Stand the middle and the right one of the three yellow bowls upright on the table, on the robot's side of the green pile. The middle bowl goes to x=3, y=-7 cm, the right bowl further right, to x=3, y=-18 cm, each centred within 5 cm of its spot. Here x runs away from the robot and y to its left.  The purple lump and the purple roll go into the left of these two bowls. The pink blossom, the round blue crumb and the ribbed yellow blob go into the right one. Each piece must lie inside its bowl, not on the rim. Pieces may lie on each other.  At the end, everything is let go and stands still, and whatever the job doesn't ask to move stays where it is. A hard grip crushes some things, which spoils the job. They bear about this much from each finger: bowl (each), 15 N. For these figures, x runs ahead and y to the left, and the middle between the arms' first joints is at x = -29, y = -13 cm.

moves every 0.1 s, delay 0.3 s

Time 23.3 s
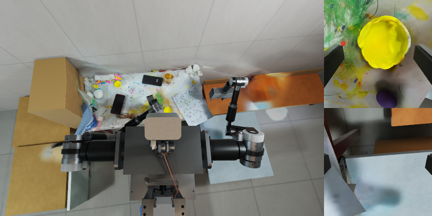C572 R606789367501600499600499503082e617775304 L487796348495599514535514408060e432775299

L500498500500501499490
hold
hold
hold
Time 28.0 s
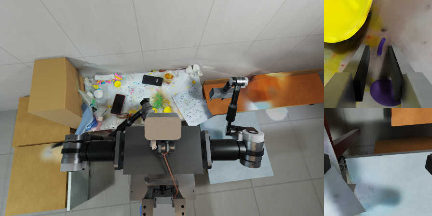C572 R606789367501600499600499503082e617775304 L477805340500600501501501400015e419779294

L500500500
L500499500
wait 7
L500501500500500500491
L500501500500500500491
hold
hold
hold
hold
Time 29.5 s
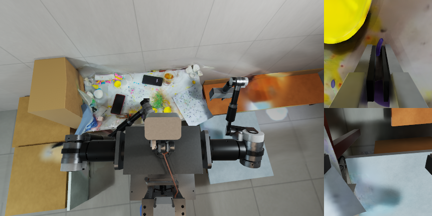C572 R606789367501600499600499503082e617775304 L477805340500600500501500400004e419779294

L499488500
L499476500
L508474506501495494500
L516475511501490489500
L510486506500494494500
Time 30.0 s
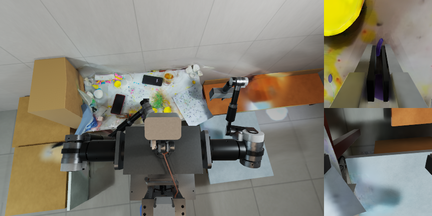C572 R606789367501600499600499503082e617775304 L476804339499600500501500400004e419779294

L503496502
hold
hold
hold
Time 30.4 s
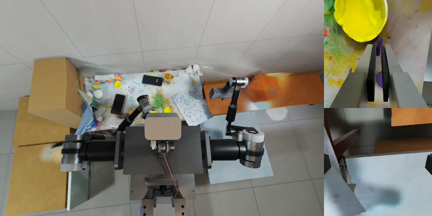C572 R606789367501600499600499503082e617775304 L480794342509600501509500400004e425778295

L507500505501497497500e493500506
L518499513502492492500e482497520
L517498514501492492500e480496523
L506498507500497497500e491497512
L500499502
hold
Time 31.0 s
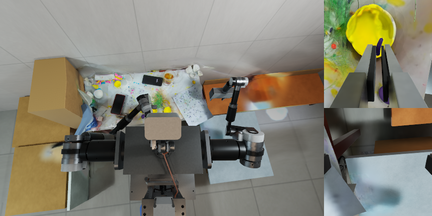C572 R606789367501600499600499503082e617775304 L484794345515599503516501401004e422777299

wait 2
L501507501e498501498
L502520502e493503494
L501522501e491504493
L500511499e496502497
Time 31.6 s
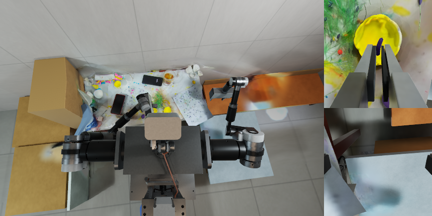C572 R606789367501600499600499503082e617775304 L486794347518598504518500402004e419777302

L500503500
L500500500
hold
hold
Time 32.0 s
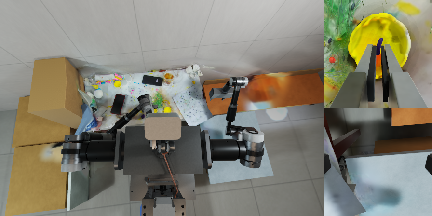C572 R606789367501600499600499503082e617775304 L486800347518598504518500402004e417778300

L500500500500500500515
L500499500500500500515
L500491500
L500483500
L494478507499493502500
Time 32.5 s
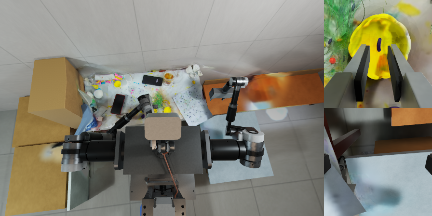C572 R606789367501600499600499503082e617775304 L486800347518598504518500402017e417777301

L489476513498485503500
L488474515499483503500
L488475514499484503500
L494486508499491501500
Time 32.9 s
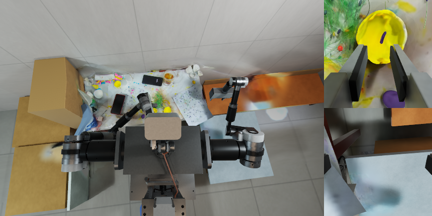C572 R606789367501600499600499503082e617775304 L484793348515599503525499403019e421776303

L499496503e498497507
L500499500e495499506
hold
hold
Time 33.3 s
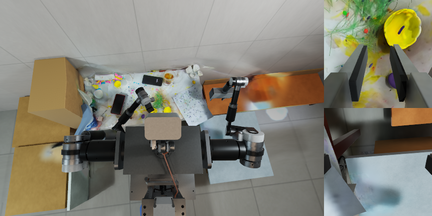C572 R606789367501600499600499503082e617775304 L480785353511599504542499409019e427773307

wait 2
L490508513499497502500e490498508
L463525546498489506500e467494524
L427536582497478509500e444485540
L400531599497471508500e433476547
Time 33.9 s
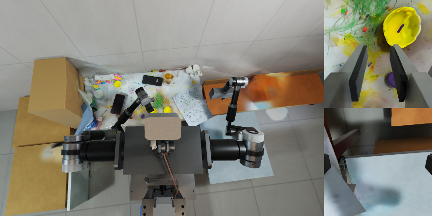C572 R606789367501600499600499503082e617775304 L479786354511599504543499410019e423772309

L397516591498470504500e438472540
L425503561499479502500e459478526
L467499524500491501500e483490510
L494499505
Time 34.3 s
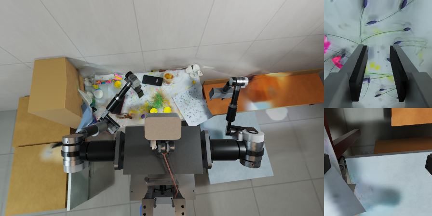C572 R606789367501600499600499503082e617775304 L448799387501600500570500429019e404767322

hold
hold
hold
L501504502e501500501
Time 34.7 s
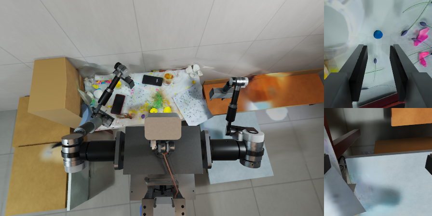C572 R606789367501600499600499503082e617775304 L434799398499600501579501439019e395762328

L504513506e502500501
L504515506e503500501
L501507503e502500501
hold
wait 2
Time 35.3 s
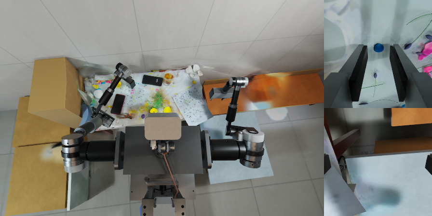C572 R606789367501600499600499503082e617775304 L435802400500600501580501440019e395762328

hold
L500501500
L500502500
L500502501
hold
L500502500
L500503500
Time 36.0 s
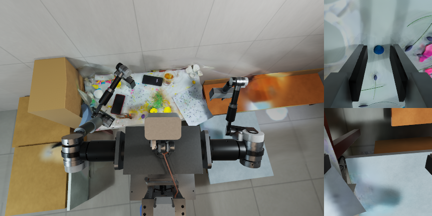C572 R606789367501600499600499503082e617775304 L435803400500600501580501439019e395762328

L500502500
L500502500
hold
L500502500
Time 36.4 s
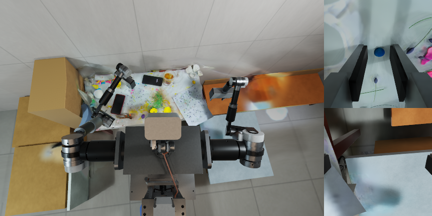C572 R606789367501600499600499503082e617775304 L435804400500600501580501440019e395762328

L500503500
L500500500
L500500500
L500500499
hold
hold
hold
L500501500
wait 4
L500501500500500500489
L500501500500500500489
hold
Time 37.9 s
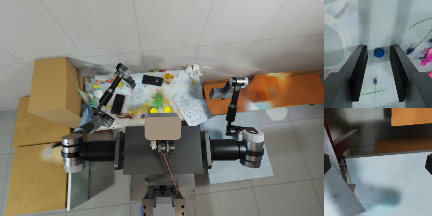C572 R606789367501600499600499503082e617775304 L435804400500600501580501440019e395762328

hold
hold
hold
L500488499
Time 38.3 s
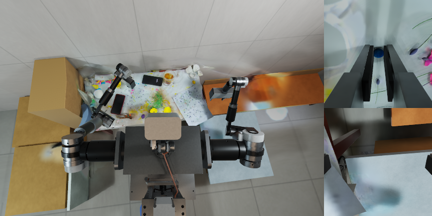C572 R606789367501600499600499503082e617775304 L435804401499600502580501440008e395762328

L500476499
L510471495502507497500
L520468489504513494500
L522468486504515493500
L522468487504515493500
L512482493502508497500
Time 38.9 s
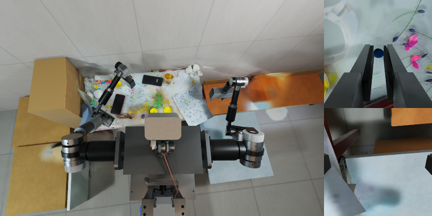C572 R606789367501600499600499503082e617775304 L438795398503600502575500434008e395761329

L503496499
hold
hold
hold
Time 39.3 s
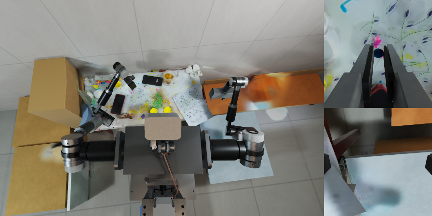C572 R606789367501600499600499503082e617775304 L445785394511599505563498422008e396761330

L509504496501502500500e503503497
L534514483501507499500e513510490
L564524464502514497500e526517481
L588527447503519495500e536522472
L601522432503522493500e542522467
L602511425504522491500e543519465
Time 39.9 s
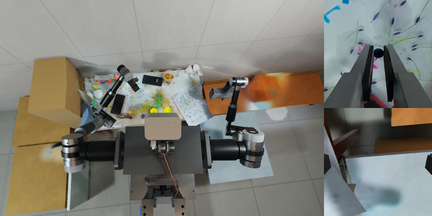C572 R606789367501600499600499503082e617775304 L455789389511599506557499418008e400763327

L594500426505519489500e540515465
L573494437503515490500e531510471
L544493460501509493500e520505482
L516496484501504497500e508502493
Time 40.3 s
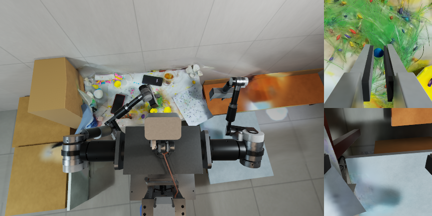C572 R606789367501600499600499503082e617775304 L496796362525597508530500405008e416771315

L502499497
hold
hold
hold
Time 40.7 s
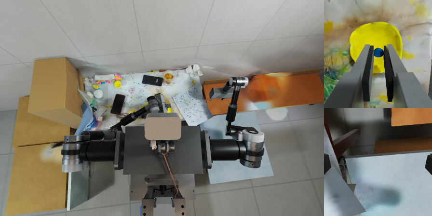C572 R606789367501600499600499503082e617775304 L513794348534594507518500402008e424774307

L501507501e500501497
L502519503e497504492
L501522502e496504492
L499511500e498502496
L499503500
hold
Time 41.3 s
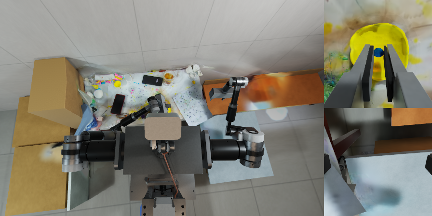C572 R606789367501600499600499503082e617775304 L514798349535594507518501402008e423775306

hold
hold
L500499500500500500510
L500499500500500500510
L500491500
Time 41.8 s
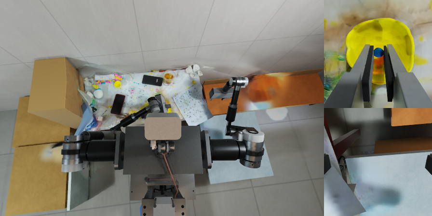C572 R606789367501600499600499503082e617775304 L513800349534594507518501402008e423775305

L500483500
L501488500e509498500
L501496500e506500498
hold
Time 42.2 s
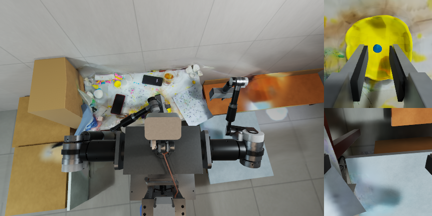C572 R606789367501600499600499503082e617775304 L513799349534594507518501402017e423775305

hold
hold
L497490508498492501513
L493479516497485503513
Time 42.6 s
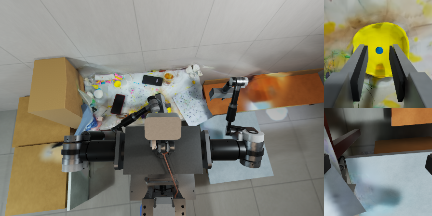C572 R606789367501600499600499503082e617775304 L513796349534594507518501402017e425774305

L494474518497484502500
L494475518497484502500
L497486510498491501500e505492514
L501495503e496496510
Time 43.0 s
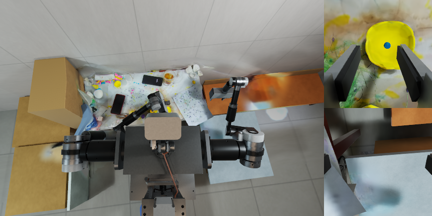C572 R606789367501600499600499503082e617775304 L511791353530595508532498405031e429773307

L499499502
hold
hold
L501501501e500499502
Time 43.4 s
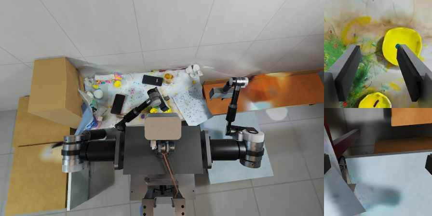C572 R606789367501600499600499503082e617775304 L510785357528595510542497410031e433770311

L501503503499497501500e499498505
L500505506497493502500e497495510
L500507509497491502500e496493515
L499509513496488503500e494491519
L498511516495485504500e494488523
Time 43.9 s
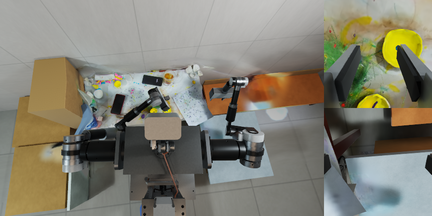C572 R606789367501600499600499503082e617775304 L510786357527596509546495411031e432769312

L496511520495483505500e493486525
L493512522495480505500e492484527
L491511524496478505500e491482527
L488511526496477506500e491480528
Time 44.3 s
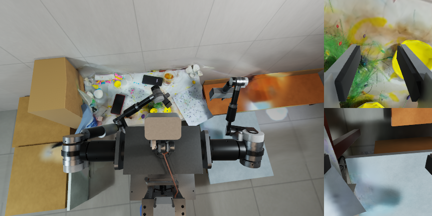C572 R606789367501600499600499503082e617775304 L510790363521598507563492423031e430765320

L487509528495476505500e491479528
L485507529496476505500e491478526
L483506529497476505500e492478524
L483504528498476505500e492479522
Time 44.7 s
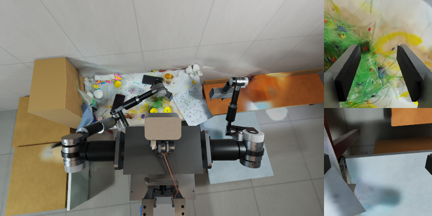C572 R606789367501600499600499503082e617775304 L506796373511599504586492450031e426757332

L484502525498478504500e493480519
L485500522498481503500e494482516
L487500519499484503500e495485513
L491499514500489502500e496489509
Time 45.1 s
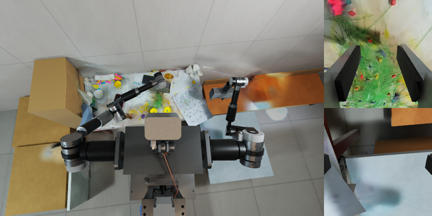C572 R606789367501600499600499503082e617775304 L500798384503600502599497485031e422749342

L494499508500494501500e497493505
L497500504e499498502
hold
hold
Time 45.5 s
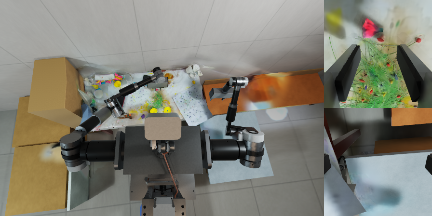C572 R606789367501600499600499503082e617775304 L495798391500600500600500506031e420743346

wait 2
L499504503500496500500e500500500
L497513510500488500500e499499501
L496515511500487500500e499499501
L497507505500494500500e500500500
